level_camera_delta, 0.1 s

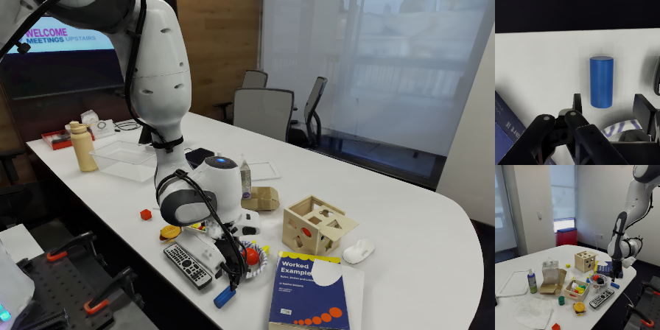R -61 589 525, -1 100 -2, -73 1 68, 55. Camera 659, 0 43 90, 100 1 0

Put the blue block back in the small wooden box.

R498498496503493499499
